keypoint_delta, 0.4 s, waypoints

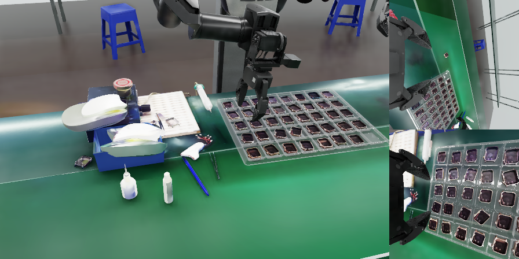R 170 587 864, -17 98 -6, 35 0 -94, 92. L 724 403 1068, -10 59 -80, -99 2 15, 92. Camera 650, 0 60 80, 100 0 0

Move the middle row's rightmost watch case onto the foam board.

R492510497535502446490501563
